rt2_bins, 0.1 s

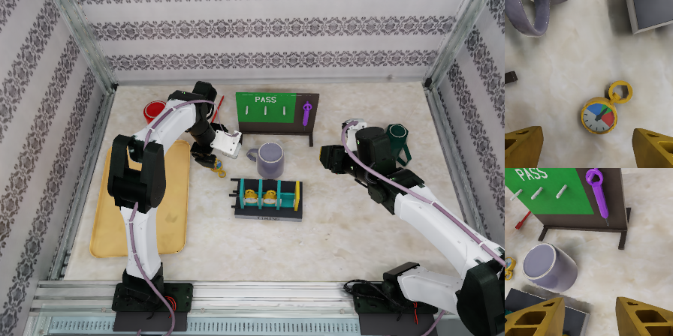R 326 -156 191, 74 37 -57, 23 -92 -30, 34. L 394 155 81, 4 -24 -97, -94 33 -13, 61. Camera -185 17 963, 51 3 -86, 1 -100 -3

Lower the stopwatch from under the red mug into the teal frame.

0 128 128 128 128 128 128 164 129 129 126 128 127 127 86
